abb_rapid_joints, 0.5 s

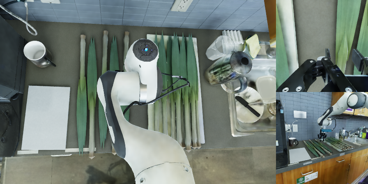R joints 19 32 -19 -97 15 128 2, 677 32 189, 2 2 -100, 16 99 3, 44. Camera 489 141 998, 15 -16 -97, -16 -98 14
MoveAbsJ [18.9,32.3,-19.3,-97.2,14.7,127.6,2.2], vmax, fine, tool0;
g_MoveTo 44.3;

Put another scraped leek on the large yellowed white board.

MoveAbsJ [19.3,36.0,-19.0,-92.0,14.2,124.7,5.2], vmax, fine, tool0;
g_MoveTo 44.4;
